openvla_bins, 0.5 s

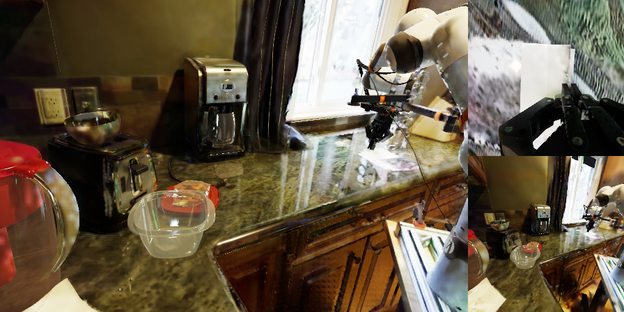R 601 -40 1164, -27 93 26, -39 -35 85, 9. Camera 409, 5 -92 -38

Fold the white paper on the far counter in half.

128 130 129 127 128 128 0
